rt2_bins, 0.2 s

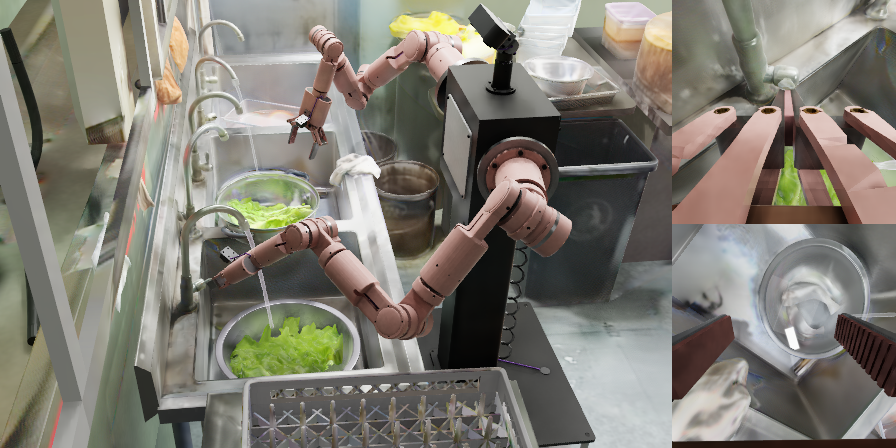R 386 -441 67, 30 -1 -96, 63 -75 20, 81. L 625 155 65, 57 -46 -68, -64 -77 -1, 0. Camera 488 1563 1178, -8 -82 -56, -99 10 0

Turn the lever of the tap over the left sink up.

0 128 128 128 128 128 128 1 133 122 137 128 128 128 255
